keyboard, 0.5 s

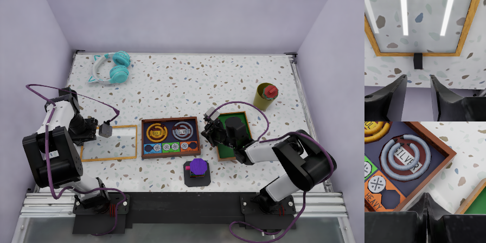R 99 922 450, -68 45 58, 65 1 76, 0. L -393 900 411, 2 100 1, 7 1 -100, 33. Camera 964, 1 88 48, 100 -1 0

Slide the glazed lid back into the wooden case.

L> a6 f12 w2 j1 z2
